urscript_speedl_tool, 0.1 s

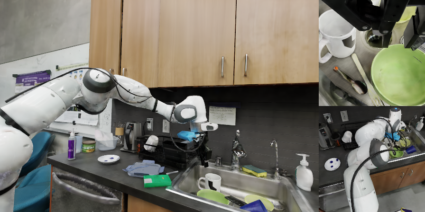R 236 277 773, 18 98 -2, 26 -6 -96, 23. Camera 504, 0 0 100, 100 -4 0

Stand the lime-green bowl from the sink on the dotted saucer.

speedl(in_tool([-0.004, -0.001, 0.001, -0.03, -0.02, 0.04]), a=5)
rq_move(189)
